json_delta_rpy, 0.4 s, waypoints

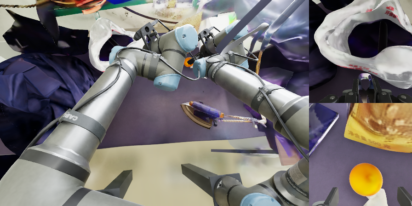R 733 -246 76, 30 21 -93, 57 -82 0, 88. L 664 98 214, 41 55 -73, 72 -68 -11, 23. Camera 255 68 745, 31 -7 -95, -10 -99 4

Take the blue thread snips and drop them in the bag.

{"right": {"position": {"x": 0.2, "y": -0.1, "z": 0.1}, "rotation": {"roll": 0.0, "pitch": 0.1, "yaw": 0.0}}, "left": {"position": {"x": 99.7, "y": 89.2, "z": -44.7}, "rotation": {"roll": 6.9, "pitch": -5.9, "yaw": 3.7}, "grip": 0.00}}
